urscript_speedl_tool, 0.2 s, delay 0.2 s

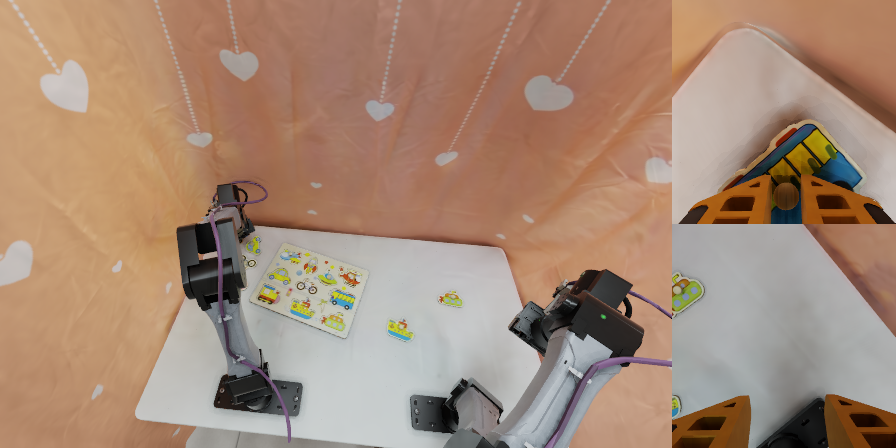R 419 601 202, 26 93 25, 70 0 -71, 34. L -300 770 578, -24 87 44, 85 -3 53, 11. Camera 811, 2 78 63, 100 -3 0

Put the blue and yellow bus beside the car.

speedl(in_tool([0.000, 0.000, 0.000, 0.00, 0.00, 0.00]), a=5) # right
rq_move(162) # right
speedl(in_tool([0.001, 0.002, 0.001, 0.00, 0.00, 0.00]), a=5) # left
rq_move(255) # left
